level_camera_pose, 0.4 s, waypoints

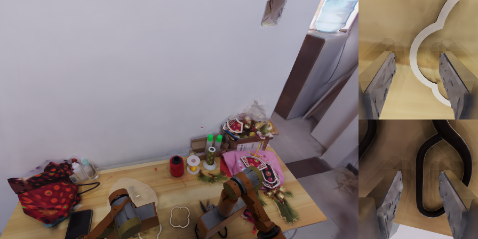R 124 699 207, 0 100 0, 88 0 48, 23. L -156 699 192, 0 100 1, 95 0 31, 28. Base. Camera 720, -1 66 75, 100 2 0
R531675302500600500588500548023 L461675298500600501595500531028 B500500500

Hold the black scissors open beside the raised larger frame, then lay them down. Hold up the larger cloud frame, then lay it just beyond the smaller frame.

R531677301500600500588500548024 L461677298499600501595500530028
